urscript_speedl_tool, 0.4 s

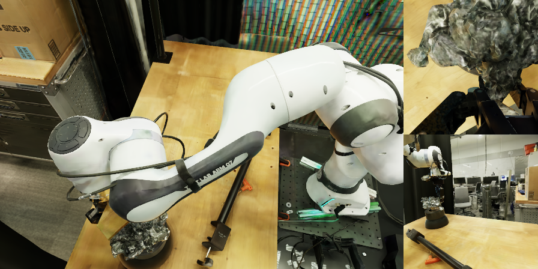R -203 678 236, 1 100 0, -71 1 -71, 30. Camera 852, 0 82 57, 100 0 0

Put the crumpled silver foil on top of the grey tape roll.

speedl(in_tool([0.003, -0.004, 0.017, 0.00, 0.00, 0.00]), a=5)
rq_move(254)
